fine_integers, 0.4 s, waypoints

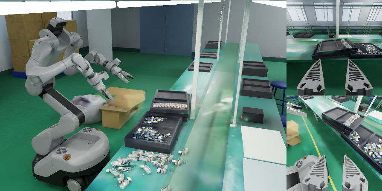R 474 -93 206, 33 47 -82, 82 -57 0, 72. L 468 287 245, 87 1 -49, 0 -100 0, 107. Base. Camera 1323 -1690 886, -33 88 -34, 94 35 0
47430,-9340,20607,-24486,-12738,-7632,7247,46803,28672,24505,-27031,-38,-15907,10749,0,0,0

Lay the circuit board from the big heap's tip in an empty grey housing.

47408,-9431,20550,-24496,-12743,-7630,7208,46821,28749,24503,-27008,-31,-15901,10783,1597,-394,0
